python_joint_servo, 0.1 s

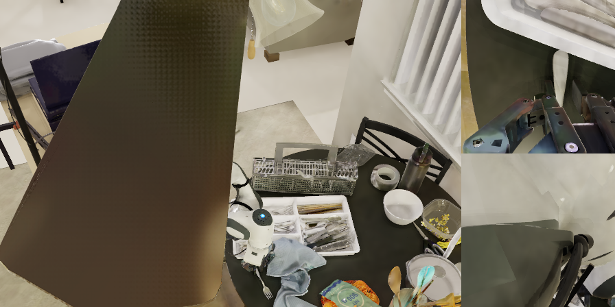R joints 19 79 4 -81 -11 160 41, 569 246 19, 0 -1 -100, 16 99 -1, 25. Camera 1317 -355 1668, -58 37 -72, 54 84 0
arm.servo_j([0.337, 1.380, 0.073, -1.410, -0.194, 2.785, 0.713])
arm.gripper.move(0.025)

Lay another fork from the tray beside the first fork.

arm.servo_j([0.325, 1.282, 0.081, -1.512, -0.195, 2.794, 0.710])
arm.gripper.move(0.024)
